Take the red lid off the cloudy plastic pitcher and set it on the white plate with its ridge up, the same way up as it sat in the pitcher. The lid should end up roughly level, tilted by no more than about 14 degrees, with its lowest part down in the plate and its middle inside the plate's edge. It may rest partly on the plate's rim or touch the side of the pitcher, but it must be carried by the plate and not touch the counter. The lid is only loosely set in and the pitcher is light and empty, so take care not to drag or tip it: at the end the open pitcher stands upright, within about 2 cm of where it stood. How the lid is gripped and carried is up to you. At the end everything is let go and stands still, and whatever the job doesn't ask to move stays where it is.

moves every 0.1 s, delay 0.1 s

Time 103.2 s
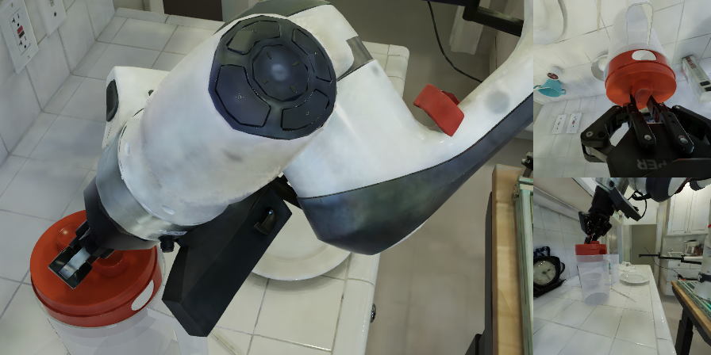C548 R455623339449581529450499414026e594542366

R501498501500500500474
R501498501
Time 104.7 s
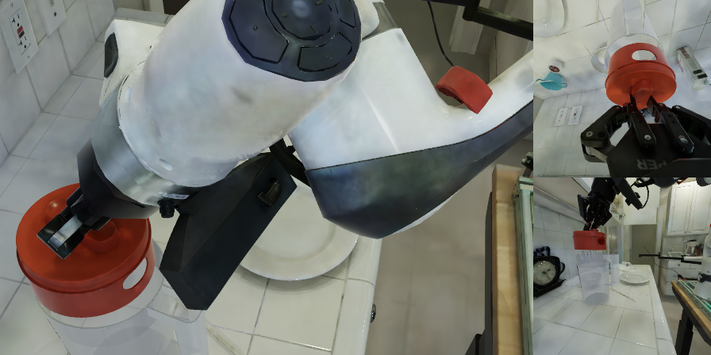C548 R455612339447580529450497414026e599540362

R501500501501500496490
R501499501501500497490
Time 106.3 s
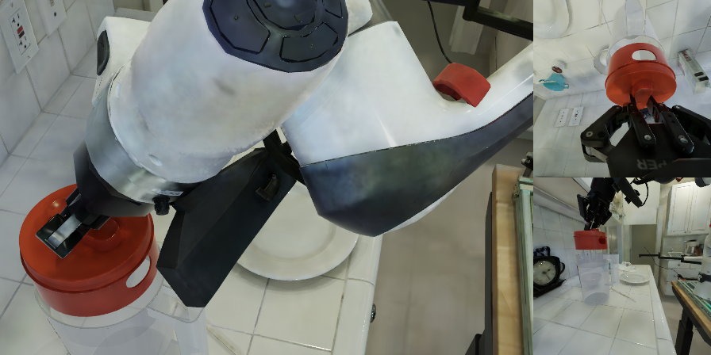C548 R455612339449581529449499414026e598541363

R537493542502506502490
R541493545503507503490
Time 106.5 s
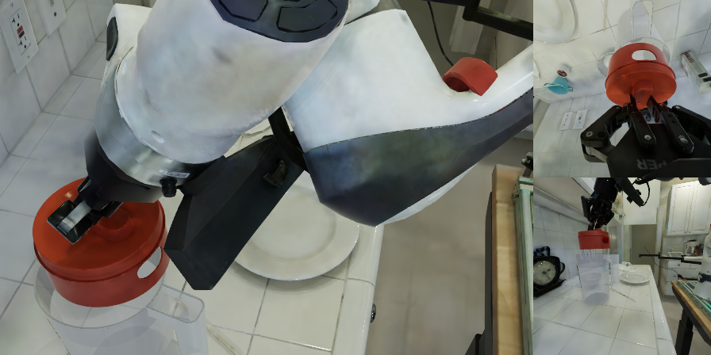C548 R459612343453583529447499415026e602540360

R536495537503505504490
R536497536503505504490
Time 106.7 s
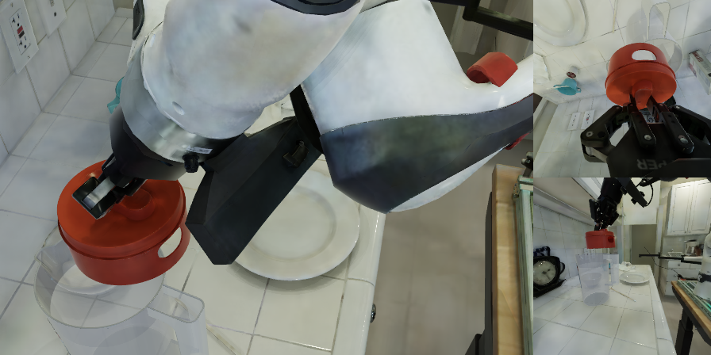C548 R462612347454583530445500416026e607540358

R537500536502505504490
R539502540502506504490
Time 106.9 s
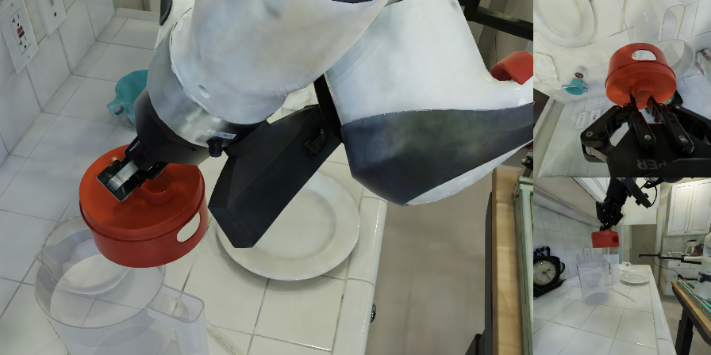C548 R468611353455583533442501418026e613540354

R533502534501504504490
R534504534501504504490
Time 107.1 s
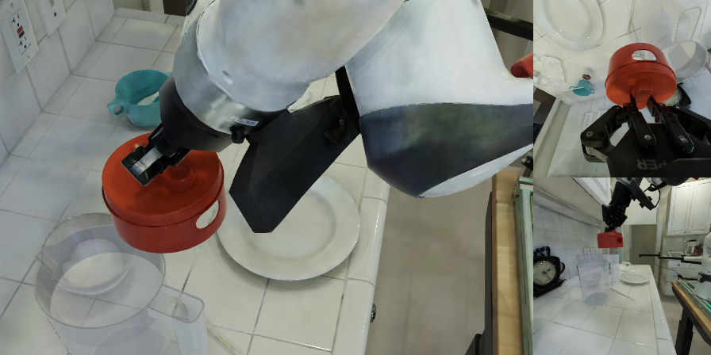C548 R472612358456583535440501420026e618540352

R535507535501505504490
R538509538501505504490
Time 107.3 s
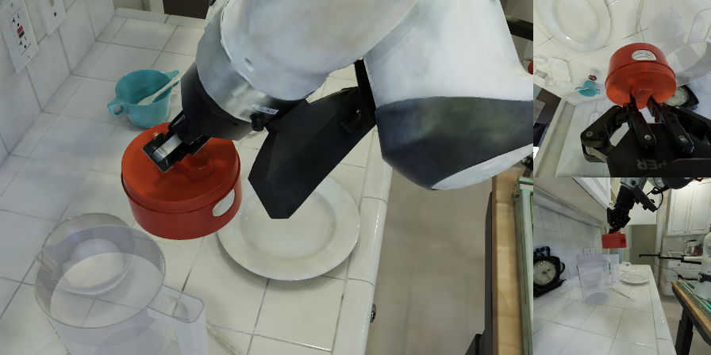C548 R476612362456582536438501422026e622540350

R532508532501504504490
R532511531501504504490
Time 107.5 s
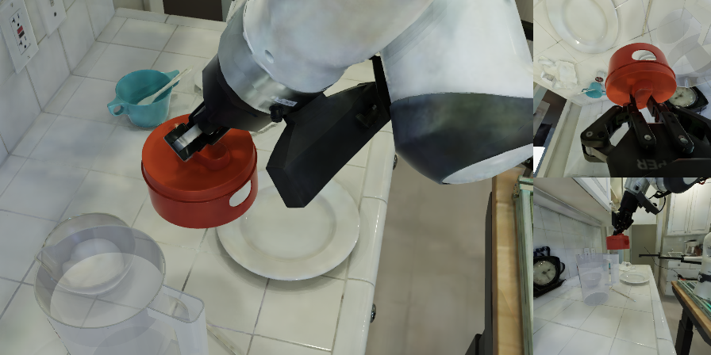C548 R481614367457582538436502423026e626541349

R533514531500504504490
R535518534500505503490
